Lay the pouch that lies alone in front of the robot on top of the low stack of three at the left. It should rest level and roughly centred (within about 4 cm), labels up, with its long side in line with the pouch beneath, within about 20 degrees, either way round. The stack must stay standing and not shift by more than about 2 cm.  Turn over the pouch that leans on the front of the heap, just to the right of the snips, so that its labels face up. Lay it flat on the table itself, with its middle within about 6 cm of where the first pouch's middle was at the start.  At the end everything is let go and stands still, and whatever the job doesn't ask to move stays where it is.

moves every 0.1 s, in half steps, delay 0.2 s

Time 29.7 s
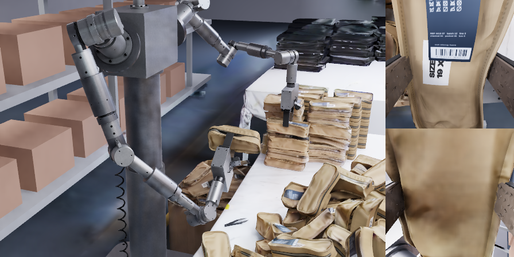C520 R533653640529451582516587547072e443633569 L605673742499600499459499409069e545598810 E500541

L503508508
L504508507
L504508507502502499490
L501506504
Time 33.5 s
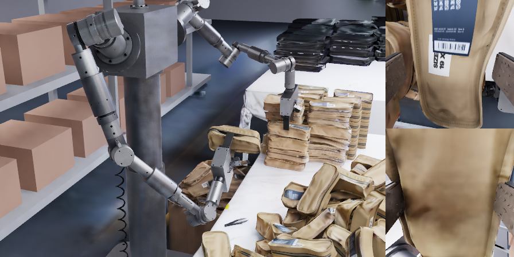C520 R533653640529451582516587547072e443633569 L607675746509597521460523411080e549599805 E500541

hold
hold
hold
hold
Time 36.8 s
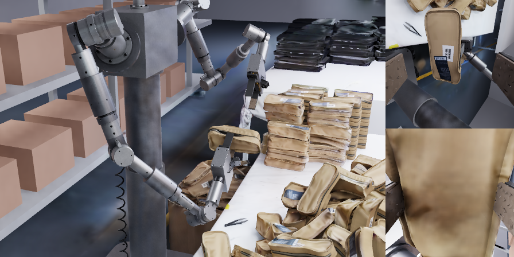C520 R533653640529451582516587547072e443633569 L551626661474563427477423441080e524626778 E500541

L484552459489498506500
L485550463489500506500
L488542470493500505500
L490532476494498502500
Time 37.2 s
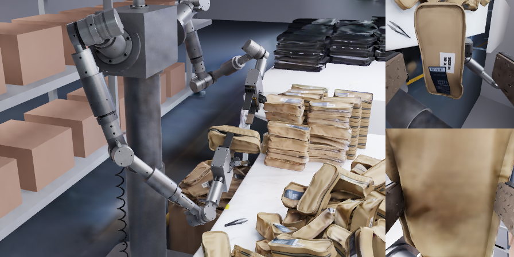C520 R533653640529451582516587547072e443633569 L548637653473556422480417447080e515629776 E500541

L492518484
L495516487497500503500
L495516487
L494514489496500501500
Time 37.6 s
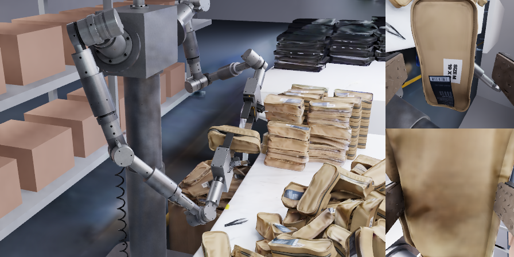C520 R533653640529451582516587547072e443633569 L546643649472553420482415450080e510630775 E500541

L497512491
L497510492
L498508494498500501500
L498508494
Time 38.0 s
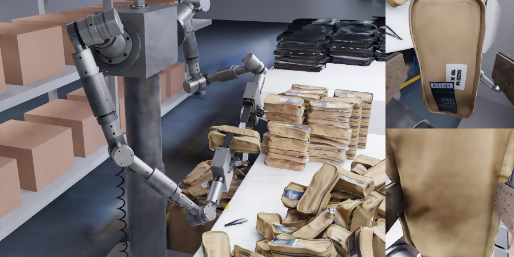C520 R533653640529451582516587547072e443633569 L546645647472551419483414451080e509631774 E500541

L495508493
L497508492498500501500
L499504496
hold
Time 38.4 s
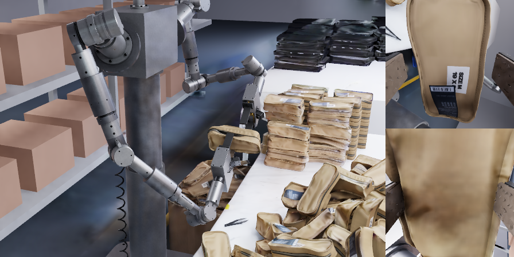C520 R533653640529451582516587547072e443633569 L545647646472550418483414453080e508631773 E500541

hold
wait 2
L497504499498500501500
L496506495496498501500
L496504495
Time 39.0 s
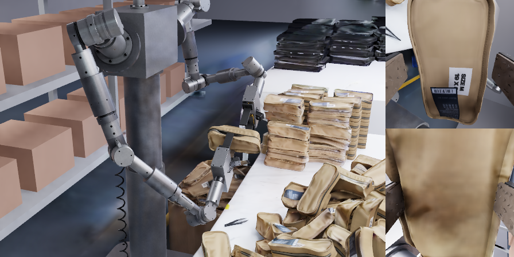C520 R533653640529451582516587547072e443633569 L545647645471550418483413453080e507631773 E500541

L496504495
L496506495497498499500
L495508493
L494508496498498501500
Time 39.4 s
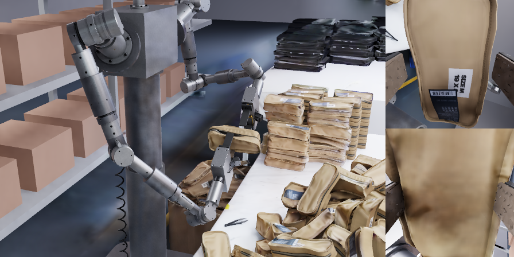C520 R533653640529451582516587547072e443633569 L544648644472548417484412455080e505631773 E500541

L495506493
L497506492
L497504491
L497504492
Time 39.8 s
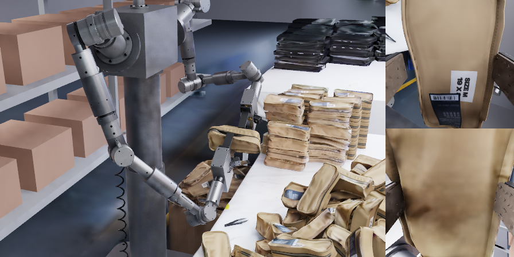C520 R533653640529451582516587547072e443633569 L543650643473547416485412455080e503631773 E500541

L497504492
L497504491
L497504491
L497502492
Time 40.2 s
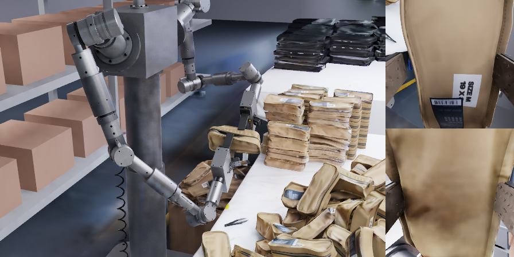C520 R533653640529451582515587547072e443633569 L543651642473547416485412455080e503632772 E500541

L497504491
L497504491
L497504491
L497504491
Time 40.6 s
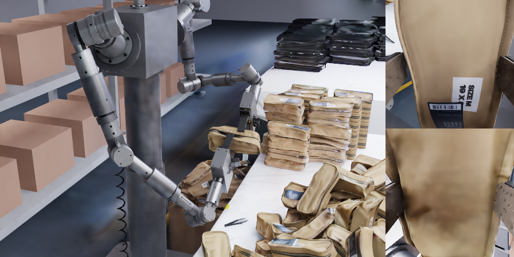C520 R533654640529451582515587547072e442633569 L543652640473547416485412455080e503632771 E500541

L497504491
L497504491
L498502494
L499500496500500500460
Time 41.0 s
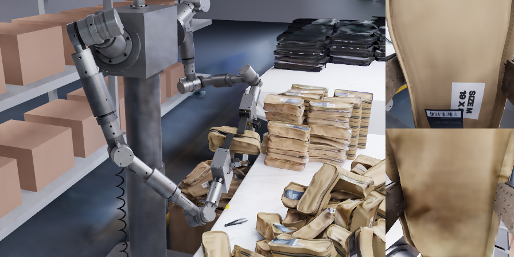C520 R533654640530451582515587546072e442633569 L542653638473547416485412455080e503632770 E500541

L499500498500500500460
L500500500500500500460
L500500500500500500460
L500500500500500500460
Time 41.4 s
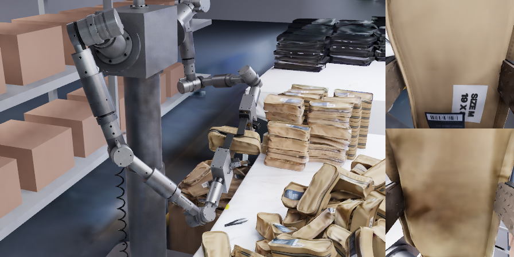C520 R534654640530451582515587547072e442633569 L542653638473548416485412455072e503632769 E500541

hold
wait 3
R500500500500500500514
R500500500500500500506
hold
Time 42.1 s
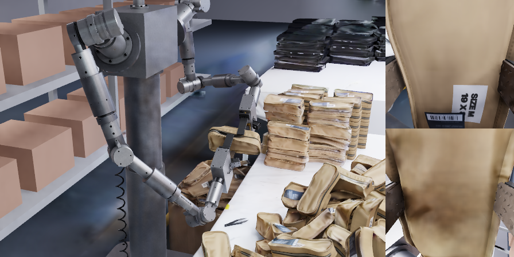C520 R533654640530451582515587546074e442633569 L542653638473548416485412455072e503632769 E500541

hold
hold
hold
hold
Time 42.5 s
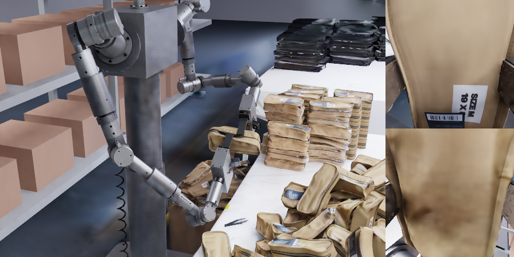C520 R533653640529451582516587547079e443633569 L542653638473548416485412455072e503632769 E500541

R498506488
R492514477
R487522462
R483530451
R479532446 L503508503505496502490
R477530445 L508518506509492501490
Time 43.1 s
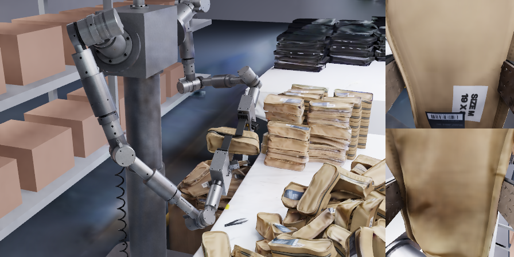C520 R531656634528450582516587547079e444633567 L540653637472547416485412455072e502632769 E500541

R475532445497500497460 L511522507513492500490
R475534445492502496460e507498483 L509522507513492502490
R474534443490502497460 L511520507513490502490
R483532463480506492460 L511526509516488503490
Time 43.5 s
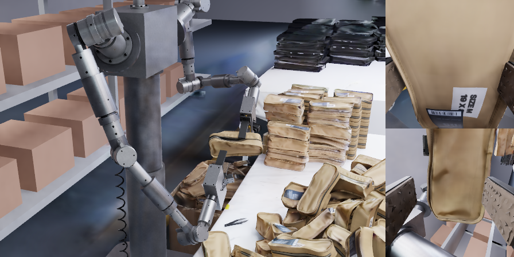C520 R526663624528451583517587546051e445632563 L543657638477553418488415448072e502632769 E500541

R495530485470508487471 L514530510520488502490
R499524498468508486492 L514532510520486502490
R503520503468508486500 L514532510520486502490
R504518505468510486500 L514532510520488502490
